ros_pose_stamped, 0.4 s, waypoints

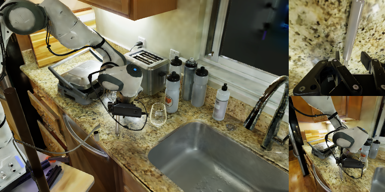R 447 -269 46, 15 36 -92, -53 81 24, 45. Camera -360 -796 830, 74 35 -57, 43 -90 0
pose: {position: {x: 0.4469, y: -0.2688, z: 0.0458}, orientation: {x: -0.261, y: 0.944, z: 0.159, w: 0.121}}
gripper: {position: 0.0455}

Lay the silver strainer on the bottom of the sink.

pose: {position: {x: 0.4522, y: -0.2608, z: 0.0182}, orientation: {x: -0.261, y: 0.945, z: 0.159, w: 0.120}}
gripper: {position: 0.0459}
